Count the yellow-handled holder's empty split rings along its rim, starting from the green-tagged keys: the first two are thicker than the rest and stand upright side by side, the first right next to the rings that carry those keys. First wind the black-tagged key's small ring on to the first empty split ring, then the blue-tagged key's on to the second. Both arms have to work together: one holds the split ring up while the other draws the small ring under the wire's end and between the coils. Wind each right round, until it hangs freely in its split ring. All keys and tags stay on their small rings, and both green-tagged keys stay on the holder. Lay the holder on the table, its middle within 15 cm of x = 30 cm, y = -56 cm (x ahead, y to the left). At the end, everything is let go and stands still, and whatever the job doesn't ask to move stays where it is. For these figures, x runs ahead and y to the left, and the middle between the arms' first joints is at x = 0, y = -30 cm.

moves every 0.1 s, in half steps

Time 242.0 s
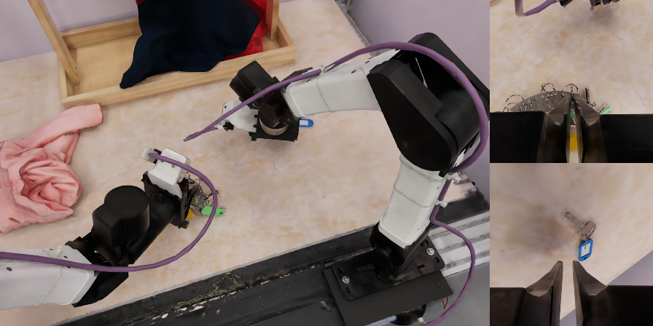C558 R526679379510585552512447584012 L476664334544528585589501453006

R509496519513504498500
R510496516511504497500
R510496516511504497500
R508498513509504499500
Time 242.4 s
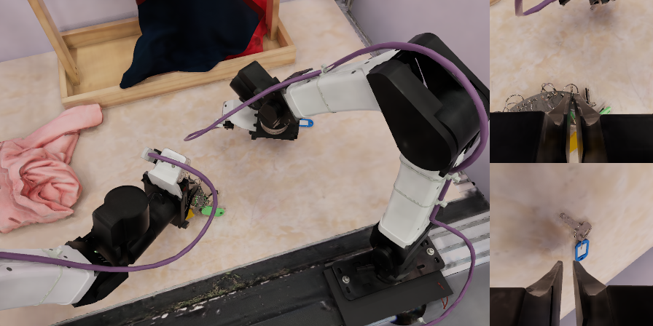C558 R526678381511583555513444582012 L476664334544528585589501453006

R507498511507502498500
R504498508
hold
hold
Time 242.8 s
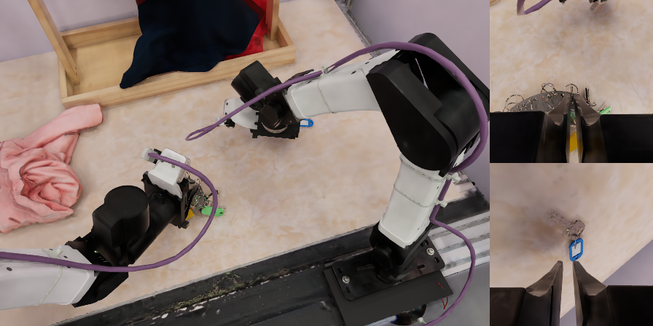C558 R527678382512581557513442580012 L476664334544528585588501453006

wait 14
R501504504499502502500
R501506511
R501508515499504504500
R498506520500504506500
